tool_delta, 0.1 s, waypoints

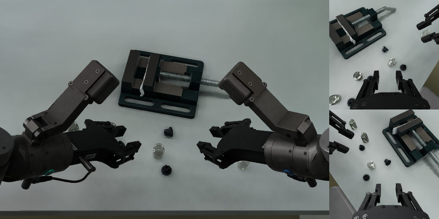R 103 647 328, -55 71 45, 64 0 77, 29. L -35 645 325, 62 64 46, 66 -10 -75, 32. Camera 735, 4 86 51, 100 -4 0

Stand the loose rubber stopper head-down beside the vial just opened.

R500500500500500500499 L501504500506496510499
